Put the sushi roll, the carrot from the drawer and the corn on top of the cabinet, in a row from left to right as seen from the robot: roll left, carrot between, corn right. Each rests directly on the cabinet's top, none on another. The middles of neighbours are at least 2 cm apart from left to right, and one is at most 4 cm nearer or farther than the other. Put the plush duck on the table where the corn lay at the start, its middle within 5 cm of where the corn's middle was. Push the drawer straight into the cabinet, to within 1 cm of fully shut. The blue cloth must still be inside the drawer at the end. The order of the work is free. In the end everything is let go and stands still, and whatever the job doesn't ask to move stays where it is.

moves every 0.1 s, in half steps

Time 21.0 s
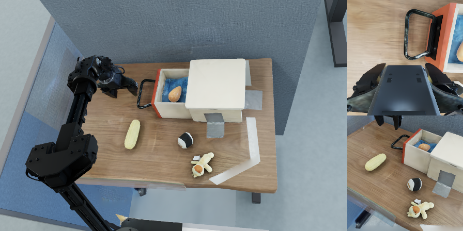C561 R435664355509598515401508507056

R496518477501506503500
R491534462507510503500
R495524470506506502500
R490520470506504502500
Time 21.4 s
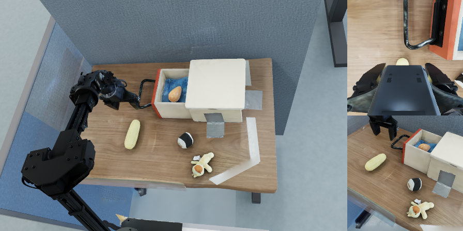C561 R434670348508599515401506514056

R491528464509508504500
R493534454507510505500
R492514477506504502500
R493510484506502502500
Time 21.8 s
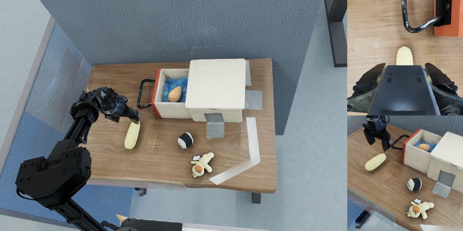C561 R432676341507598516402503521056

R493514484507502503500
R495516481506502502500
R494512487506502502500
R494506493
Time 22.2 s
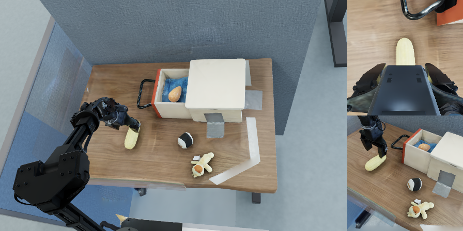C561 R432680336506598517403501524056

R495506496504500500500
R495504496506502500500
R497504497
R497504497
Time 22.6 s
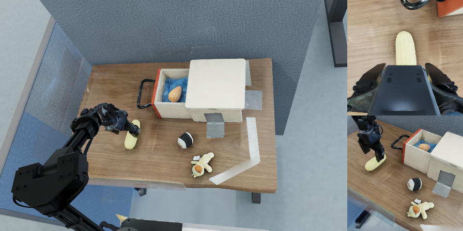C561 R431681334506598517404501527056

R498502499504500501500
hold
R500496506
R499496508506498500500
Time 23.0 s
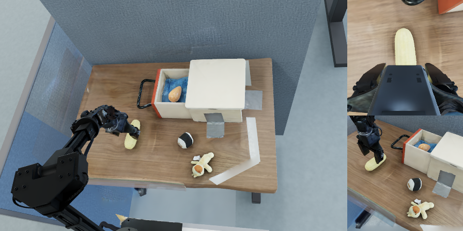C561 R431682333506598517404501527056

R499496508506496500500
R499496508
R501496509
R500496506
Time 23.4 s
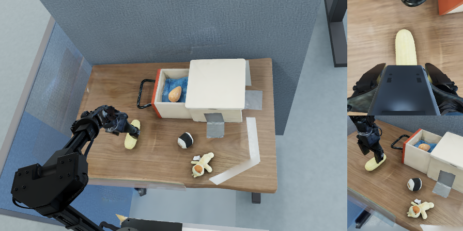C561 R431682333505598519404500527056

R500498504
R500498504
hold
hold
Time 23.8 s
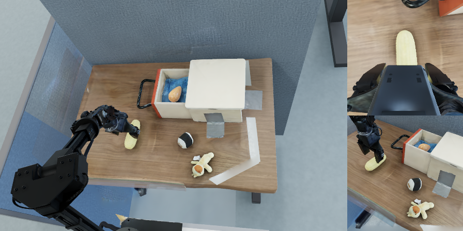C561 R431682333505598519404500527056

hold
R506516500
R513534501
R510546502
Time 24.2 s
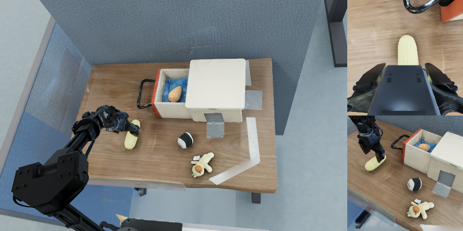C561 R431684335504597523403498525056

R509550504494502500500
R506540502494502500500
R506526502
R504514500498500499466
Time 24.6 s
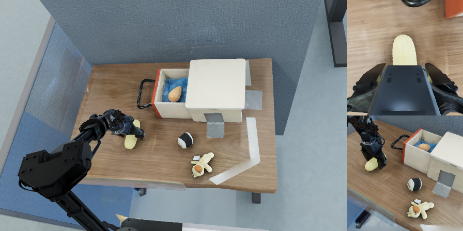C561 R432690335505598520403499525050

R503510497498500499466
R501506496498500499479
R501504498498502499490
R501504498498502499491
R503504499498500499491
R501484496
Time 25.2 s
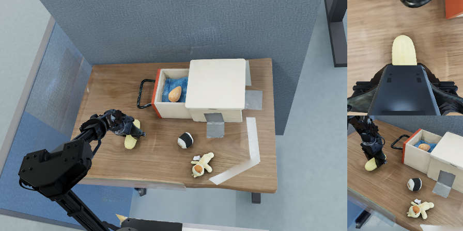C561 R432690335505598520403499525032

R500464494
R500424496
R498392499
R496418509508500501490
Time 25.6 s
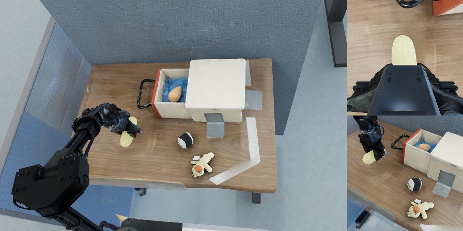C561 R433678333506598518403502525032

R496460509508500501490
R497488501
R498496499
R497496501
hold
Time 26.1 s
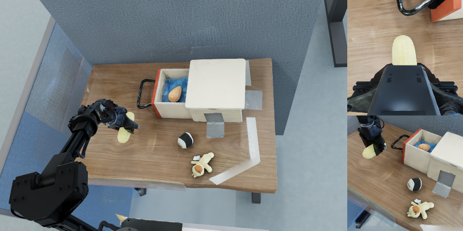C561 R433676334506598519403501526032

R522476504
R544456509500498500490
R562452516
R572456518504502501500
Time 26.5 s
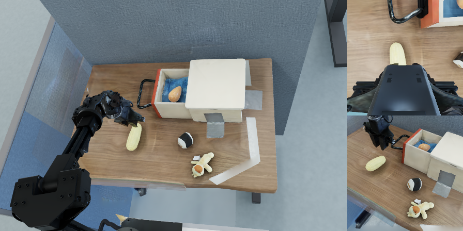C561 R439669336505598518402502521021

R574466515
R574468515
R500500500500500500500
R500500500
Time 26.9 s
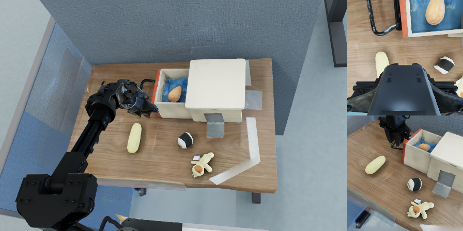C561 R447665338505598519403501522021

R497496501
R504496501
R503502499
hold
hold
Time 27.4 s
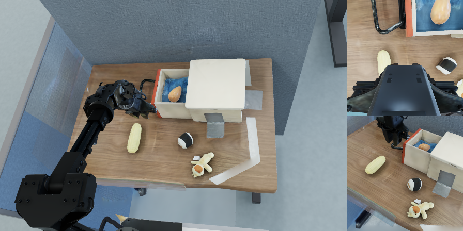C561 R447665338505598519402501521021

R487520488500498500535
R471540480500498500535
R458552475499496502522
R454550475
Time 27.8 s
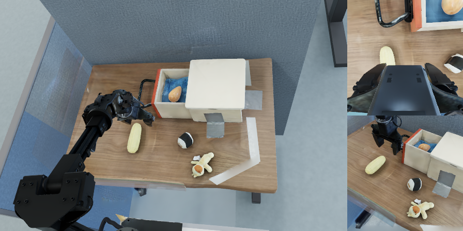C561 R443671335504598520402499521055

R459544479
R465536484500494500500
R473530487
R479526487
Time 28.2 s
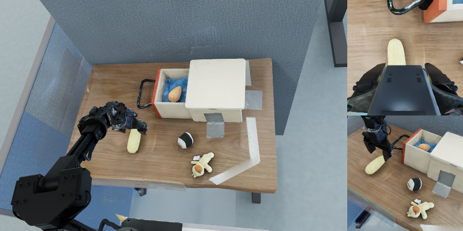C561 R437677332503598521402499519055

R483522489
R484518491
R486518492
R488516493
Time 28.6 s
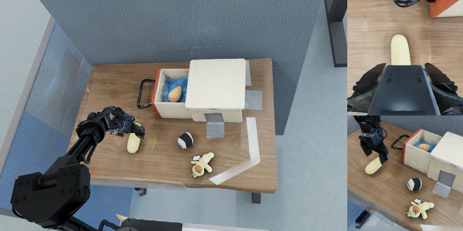C561 R435680331503598521402499519055

R488516493498496499500
R488516493
R491512496
R495506496
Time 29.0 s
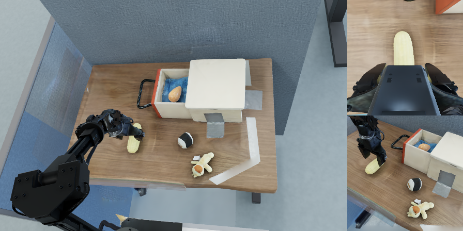C561 R434682330503598520402499518055

R497504497
R499504497
hold
R498504499
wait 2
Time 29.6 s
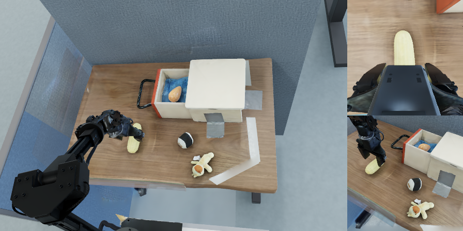C561 R433682330503598520402499517055

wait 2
R502514501
R505526504
R504536506
R504540510
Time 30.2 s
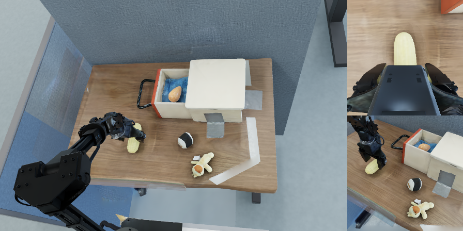C561 R433687331503598521401499517055

R503532508
R503522503
R503508503500500500467
R503502503502502501467
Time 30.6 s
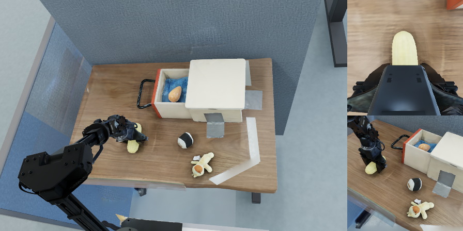C561 R433691331503598519401500517038

R504500501500500500479
R503498503500500500490
R505498504500502500491
R504500501500502500491
R503480499
R501460498
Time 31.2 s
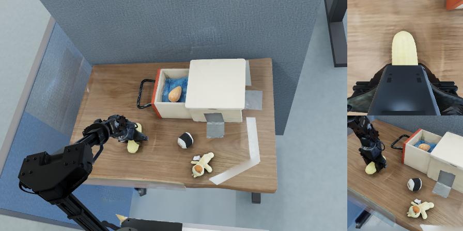C561 R434691330503598518401500517032

R501424498
R499390502
R498418510508500501490
R498460510510498502490
